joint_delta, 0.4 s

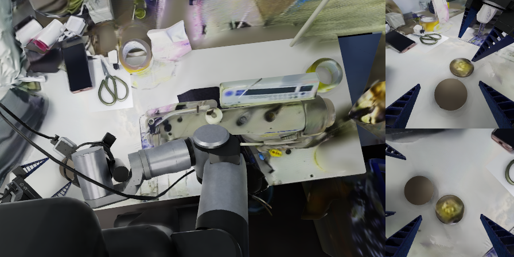R joints -53 -20 73 -116 153 -84 139, 252 95 84, 31 36 -88, 76 -65 0, 102. L joints 33 50 -14 -104 -32 -36 40, 216 207 75, 61 -71 -34, -76 -65 0, 102. Camera 157 -200 973, 15 -2 -99, -12 -99 0

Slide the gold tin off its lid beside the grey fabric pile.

R498501499498499500499501 L501503500494500500498501
